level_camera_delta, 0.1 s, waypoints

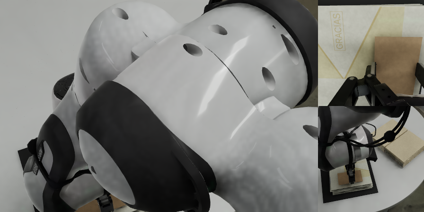R -115 978 422, 3 100 -9, 35 -9 -93, 62. Camera 1032, 0 84 55, 100 0 0

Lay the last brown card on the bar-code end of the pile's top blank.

R499500500500500500487
